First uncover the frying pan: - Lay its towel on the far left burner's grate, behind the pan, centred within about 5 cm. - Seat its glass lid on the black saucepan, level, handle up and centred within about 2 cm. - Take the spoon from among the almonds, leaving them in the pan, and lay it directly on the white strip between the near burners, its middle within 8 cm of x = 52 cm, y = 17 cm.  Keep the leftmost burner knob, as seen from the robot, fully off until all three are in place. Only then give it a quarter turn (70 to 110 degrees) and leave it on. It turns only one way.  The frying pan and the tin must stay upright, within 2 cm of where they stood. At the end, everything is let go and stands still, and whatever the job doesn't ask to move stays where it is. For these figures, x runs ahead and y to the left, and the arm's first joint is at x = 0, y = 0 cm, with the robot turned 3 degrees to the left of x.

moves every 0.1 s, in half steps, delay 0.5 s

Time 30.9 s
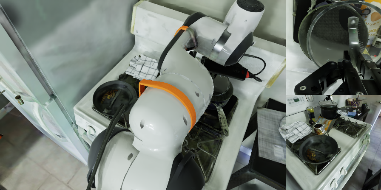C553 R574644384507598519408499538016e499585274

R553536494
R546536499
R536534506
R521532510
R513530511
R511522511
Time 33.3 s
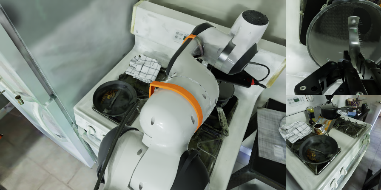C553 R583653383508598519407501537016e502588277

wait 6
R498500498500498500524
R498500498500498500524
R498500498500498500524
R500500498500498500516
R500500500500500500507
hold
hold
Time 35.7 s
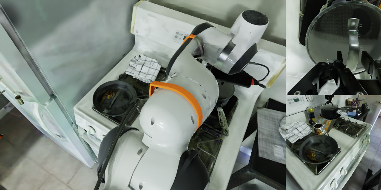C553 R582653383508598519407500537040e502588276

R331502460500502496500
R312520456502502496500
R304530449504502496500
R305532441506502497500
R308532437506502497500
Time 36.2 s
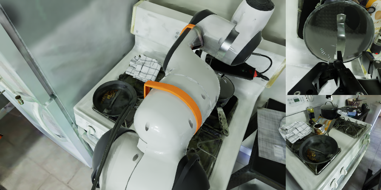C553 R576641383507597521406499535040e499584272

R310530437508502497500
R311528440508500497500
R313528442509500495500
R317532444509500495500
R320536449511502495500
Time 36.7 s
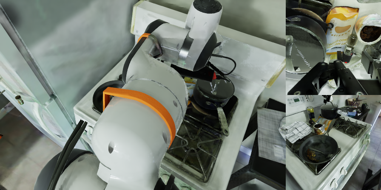C553 R543642381508597522406500535040e487571258

R328550457511502495500
R333562464511502495500
R348578474509500495494
R361588483509500495494
R388584490508502497492
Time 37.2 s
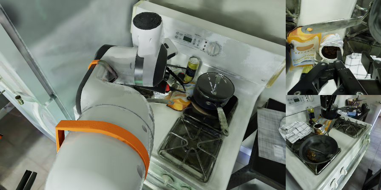C553 R507646375509596525406500534040e481564243

R408578496508502497500
R436562499506502497500
R454550501506502497500
R474532501506500497500
R486518499
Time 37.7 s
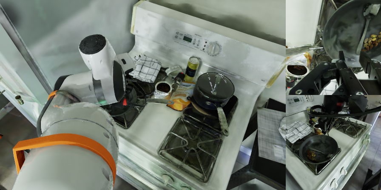C553 R476657372510595529406500533033e477563238

R494512497
R496508496
R497508494
R497508494
R497508494
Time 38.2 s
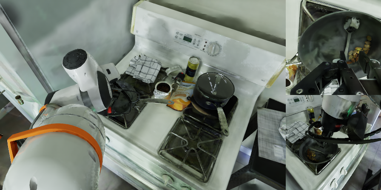C553 R464666372511595530406500533030e475564242

R497504494
R499500494
R502496496
R504496496
R504496498
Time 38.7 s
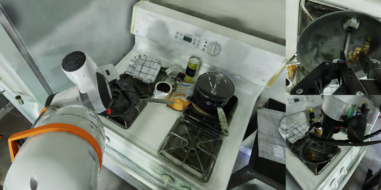C553 R464667372511594532406500533030e475564242

hold
hold
hold
hold
R501522508498502500500
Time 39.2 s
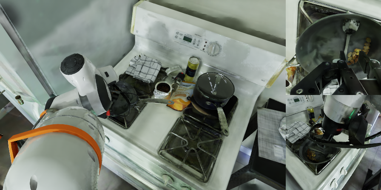C553 R464667372512594532406500534030e475564242

R504544519498504500500
R507564527498506500500
R508578535500508500500
R507574533500506500500
R505564531
R503550525
R504540521
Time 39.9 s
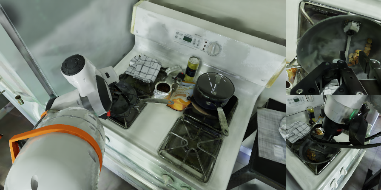C553 R464670372512594532406500534030e475565244

R504528519500502500480
R504518517500502500480
R504510517500502500483
R506506515500502500492
R506506515
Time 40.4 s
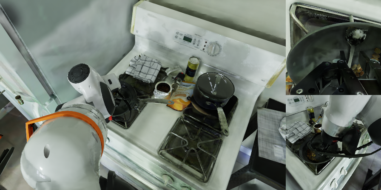C553 R465681374512594532407500536030e473567250

R504506515
R502506514
R499504510
R497502506
R496500502
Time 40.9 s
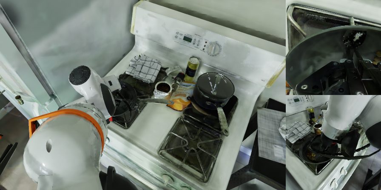C553 R465683374512594531407500536010e473567252

hold
R498498498500500500489
R500498498500500500489
R500498496500500500491
R500498496500500500493
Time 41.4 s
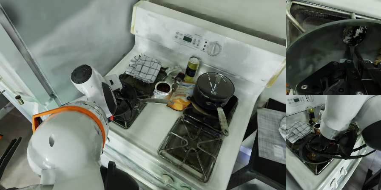C553 R465684376513594531407500537010e473568254

R500498496500500500493
R500498496500500500493
R500498496
R500498496
R500498496
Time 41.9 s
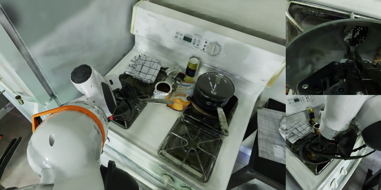C553 R465684376513594532407500537007e473568254

R500498496
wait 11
R500482498
R500460498
R498422496
R497388494
R504376482
R511378471
R537424436
R556466405496498504493
R576512373496498504493
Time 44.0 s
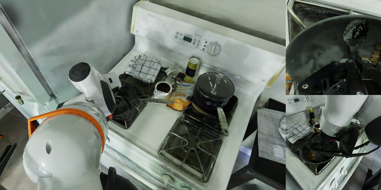C553 R465678376513594532407500537007e474567250

R588536354495498506493
R592550351497496506493
R594556355502494504493
R593566385504494504493
R590574415504494502493
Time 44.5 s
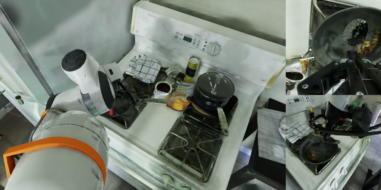C553 R471662367515593532408502539007e477563235

R584580467504494502493
R582586509504496500493
R572580538
R567578553
R555566554
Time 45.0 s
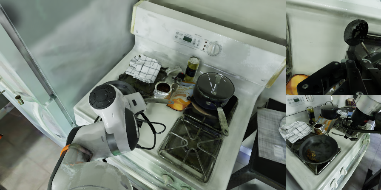C553 R492674340514595529409501541007e481562219

R546552555
R539540552
R533532548
R526522541
R522512535
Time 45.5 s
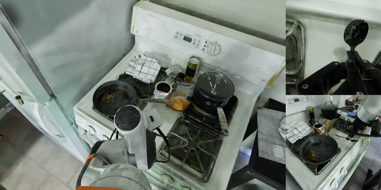C553 R502687339513594531409500541007e482562224

R519504530
R517500528
R517500526
R517500526
R516500522
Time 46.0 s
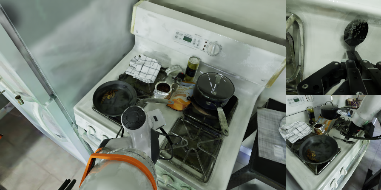C553 R505694343514594530408501540007e483563235

R508502515
R503502508
R498502504
R496500500
R494498497
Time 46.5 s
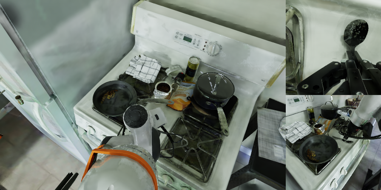C553 R507694345514594531408500540007e483563237

R494498497
R496498498
R498498496
R498498496
R498498496
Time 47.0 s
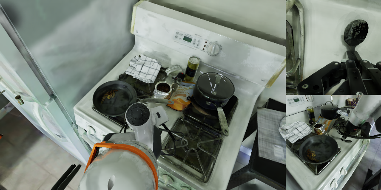C553 R508695347514594531408501539007e483564239

R498498496
R498498496
R498498496
R498498496
R498498496
R498498496
R498498496
R498500496
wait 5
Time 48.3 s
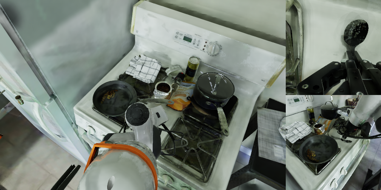C553 R508694347514594531408500539007e483564239

R500500500500502500527
R500500500500502500527
R500500500500502500526
R500500500500502500518
R500500500500500500509
hold
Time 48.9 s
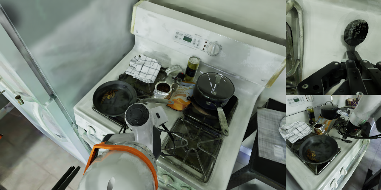C553 R508694346514594531408500539007e483564239

hold
hold
hold
hold
hold
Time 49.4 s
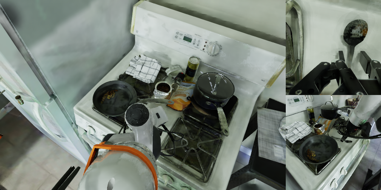C553 R508694346514594531408500540034e483563238

hold
R497474492
R494446481
R468426460501504494500
R444412440499508488500
R405432413501516474500
R380456397502524464500
R363482391503530454500
R356498394503532450500
R358520439523520458500
R355538483539506470500
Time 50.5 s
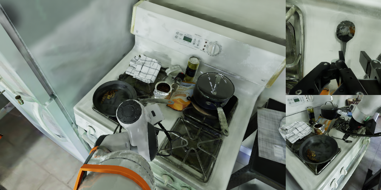C553 R502686343517594530409503541034e481562228

R360566529552490483500
R363588560555482492500
R356606583556476500500e491512712
R341618600556472506500e506534764
R328618604560476500500e504570806
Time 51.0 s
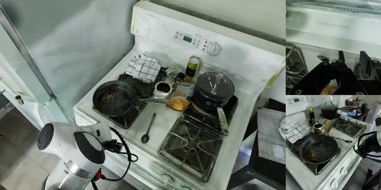C553 R473683326545584530420524555034e471562214

R316624599563482497500e481618828
R338612571555494494500e456644797
R367602544547506489500e431662752
R407590522533510489506
R436576513521512490506
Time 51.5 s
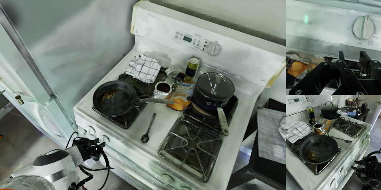C553 R454692334549558565415514551034e465564231

R464558512509508495500
R479542512502506498500
R487532511
R491526507
R490526503
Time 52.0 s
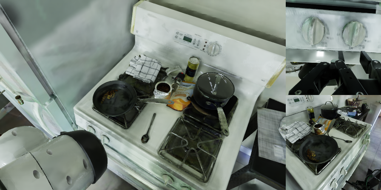C553 R432702343551525582414504552038e458580271

R490526501
R490526501
R492520501
R494514501
R498506502
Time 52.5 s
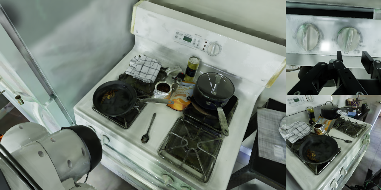C553 R430705345554521581416504555040e454588278

hold
hold
hold
hold
hold
